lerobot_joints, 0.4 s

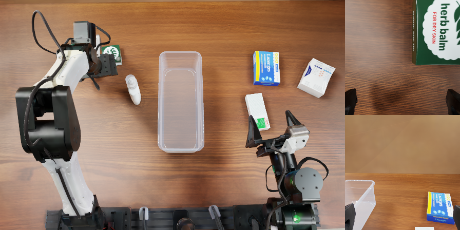R joints 0 0 1 -1 -9 3, 243 -222 209, 99 15 -1, 15 -99 -7, 95. L joints 0 123 85 -35 -3 -6, 467 265 34, 30 5 -95, 14 -99 -1, 85. Camera 31 27 911, 30 0 -95, -2 -100 0
{"right_j1.pos": 0.4, "right_j2.pos": 0.4, "right_j3.pos": 1.0, "right_j4.pos": -0.7, "right_j5.pos": -9.0, "right_j6.pos": 3.3, "right_grip.pos": 100, "left_j1.pos": -0.1, "left_j2.pos": 122.6, "left_j3.pos": 85.4, "left_j4.pos": -35.1, "left_j5.pos": -3.0, "left_j6.pos": -6.3, "left_grip.pos": 89}

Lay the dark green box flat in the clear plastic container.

{"right_j1.pos": 0.4, "right_j2.pos": 0.4, "right_j3.pos": 1.0, "right_j4.pos": -0.7, "right_j5.pos": -9.0, "right_j6.pos": 3.3, "right_grip.pos": 100, "left_j1.pos": -4.0, "left_j2.pos": 134.0, "left_j3.pos": 110.9, "left_j4.pos": -46.3, "left_j5.pos": -4.3, "left_j6.pos": -10.4, "left_grip.pos": 89}
